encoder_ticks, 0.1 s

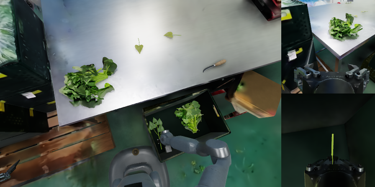R joints -29 47 -68 76 -70 23 -33, 199 -241 -432, -10 5 -99, -3 100 5, 4. L joints 117 -38 -108 -93 -35 25 76, 303 571 161, 70 -38 -61, -50 -87 -3, 101. Camera 300 -48 899, 27 -7 -96, -17 -99 2
1724,2582,1273,2916,1250,2311,1678,4,3384,1617,819,986,1649,2334,2913,101

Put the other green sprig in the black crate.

1724,2579,1275,2922,1250,2311,1676,0,3384,1617,819,986,1649,2334,2913,101
